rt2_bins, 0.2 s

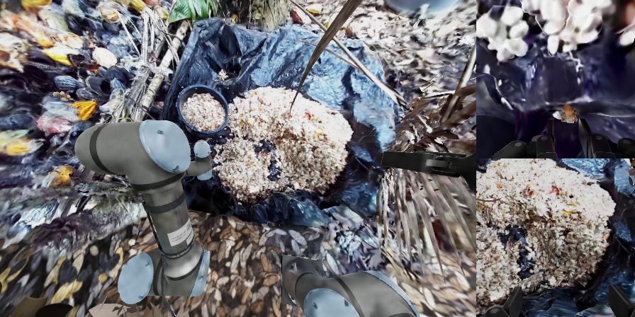R 372 -345 522, 47 -1 -88, -2 -100 0, 88. L 617 327 13, 47 40 -79, -76 64 -13, 29. Camera 226 -38 807, 37 11 -92, 13 -99 -7

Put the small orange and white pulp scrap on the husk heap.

0 128 128 128 128 128 128 0 128 129 127 128 128 128 173
